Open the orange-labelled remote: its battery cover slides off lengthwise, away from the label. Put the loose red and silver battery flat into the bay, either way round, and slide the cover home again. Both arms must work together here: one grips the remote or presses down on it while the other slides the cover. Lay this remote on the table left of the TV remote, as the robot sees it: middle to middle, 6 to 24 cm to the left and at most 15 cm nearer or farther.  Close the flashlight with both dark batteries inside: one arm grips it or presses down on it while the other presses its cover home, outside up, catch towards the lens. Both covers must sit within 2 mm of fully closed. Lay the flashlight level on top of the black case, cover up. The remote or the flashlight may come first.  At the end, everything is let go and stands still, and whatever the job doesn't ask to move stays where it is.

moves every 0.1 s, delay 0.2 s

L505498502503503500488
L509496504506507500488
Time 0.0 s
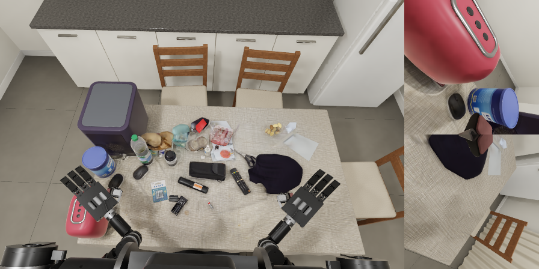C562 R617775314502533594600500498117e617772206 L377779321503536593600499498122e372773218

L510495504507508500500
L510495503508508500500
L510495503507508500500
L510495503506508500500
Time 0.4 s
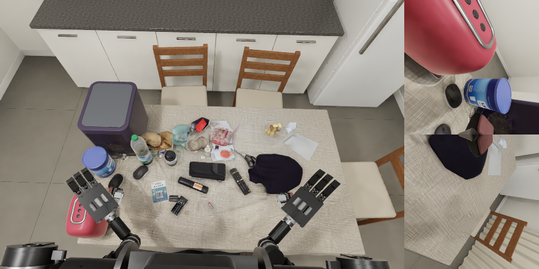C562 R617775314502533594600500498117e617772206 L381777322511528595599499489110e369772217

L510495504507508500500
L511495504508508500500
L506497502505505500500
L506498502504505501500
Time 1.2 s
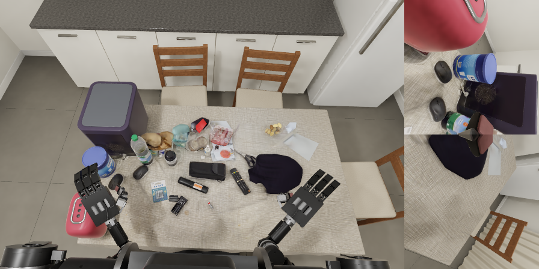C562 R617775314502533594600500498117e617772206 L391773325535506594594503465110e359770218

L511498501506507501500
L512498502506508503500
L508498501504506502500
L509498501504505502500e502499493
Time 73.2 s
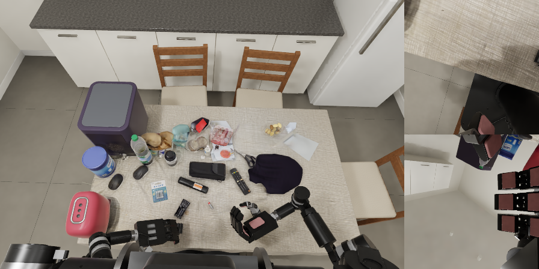C562 R545793302419540542443432455044e642765246 L441817259541553426474429435111e352765207

L500500515501510500500
L500500512502508500500
L499500512501507500500e505504520
L500500514501510500500e507505525
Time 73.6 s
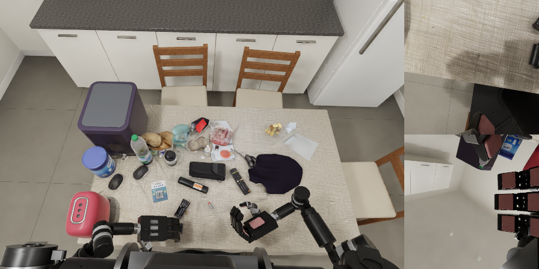C562 R545793302419540542443432455044e642765246 L441817265529554421464430438111e351768222

L501500515501510500500
L501500512501508500500
L500500512501508500500
L500500513501509500500
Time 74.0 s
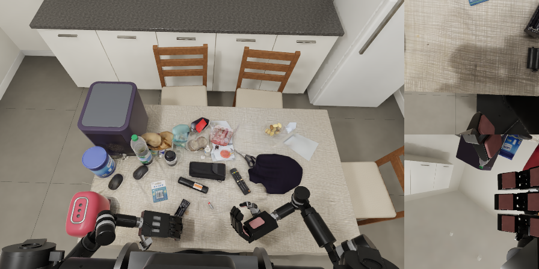C562 R545793302419540542443432455044e642765246 L441817270519555419457431443111e353769231

L500500515501510500500
L500500512501508500500
L501500512501507500500
L500500513501510500500
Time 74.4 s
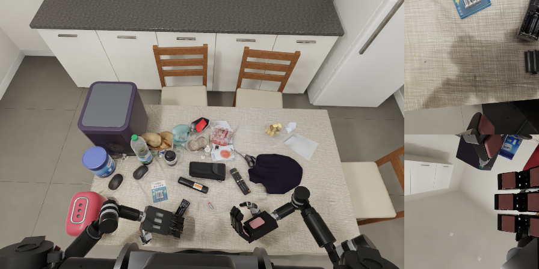C562 R545793302419540542443432455044e642765246 L441817276506557418448432449111e355770243

L500500514501510500500
L501500512501508500500
L501502511501508500500
L500505512501509500500
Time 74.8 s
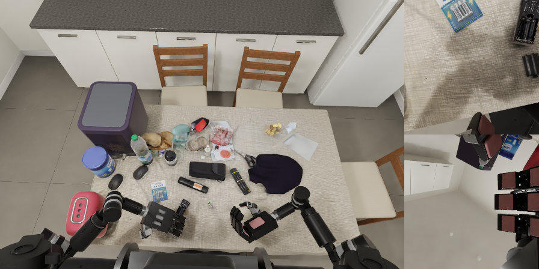C562 R545793302419540542443432455044e642765246 L441818281495558419441432456111e357769253

L500505513501509500500
L500503509500506500500
L501506504
L501511502
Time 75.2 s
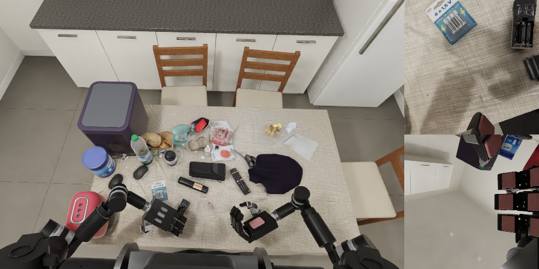C562 R545793302419540542443432455044e642765246 L441820285485559421436433462111e360768261

L500513501500501500500
L500511501
L500509500
L500508500
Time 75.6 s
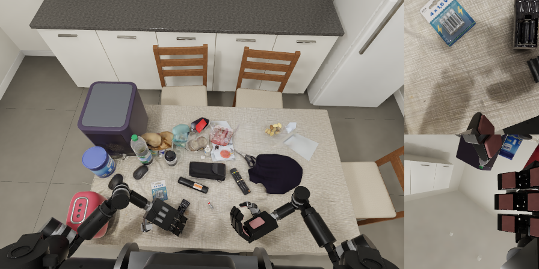C562 R545793302419540542443432455044e642765246 L441824287483559421435433464111e361768262

L499505498
L497503496
L494502492500499500500
L492500490500498500500
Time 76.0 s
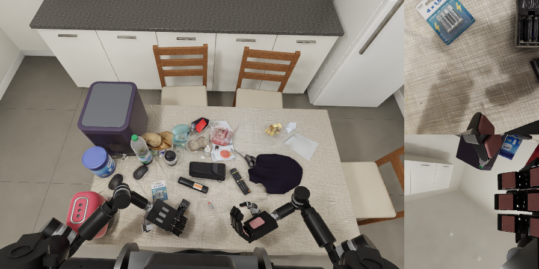C562 R545793302419540542443432455044e642765246 L441827287483559421435433464111e361768261

L494500493
L494501493500498500500
L492501490
L493500492
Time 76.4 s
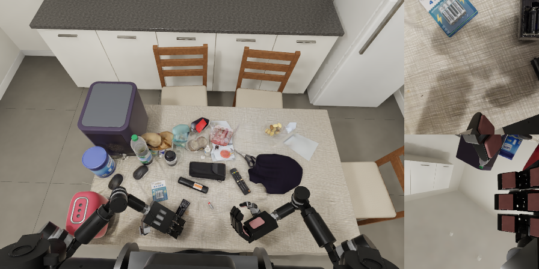C562 R545793302419540542443432455044e642765246 L439827283485559421436433462111e358768257

L493500493500498501500
L492500490
L494501492500499500500
L494501493500498500500
